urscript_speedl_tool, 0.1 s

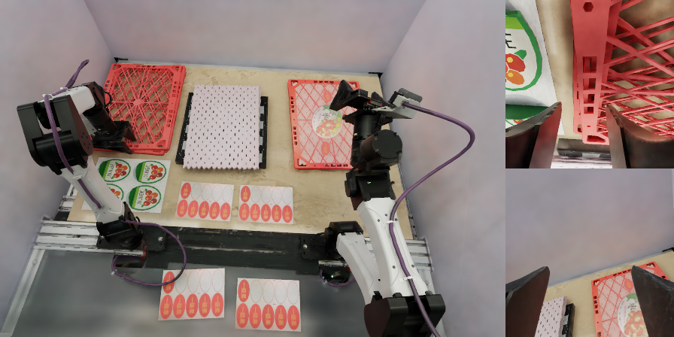R 273 501 475, 16 -27 95, 94 34 -6, 89. L -412 833 515, 1 100 -2, 0 2 100, 49. Camera 867, 2 89 46, 100 -2 0

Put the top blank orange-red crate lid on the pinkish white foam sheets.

speedl(in_tool([0.000, 0.000, 0.000, 0.00, 0.00, 0.00]), a=5) # right
rq_move(0) # right
speedl(in_tool([0.000, 0.000, 0.000, 0.00, 0.00, 0.00]), a=5) # left
rq_move(117) # left
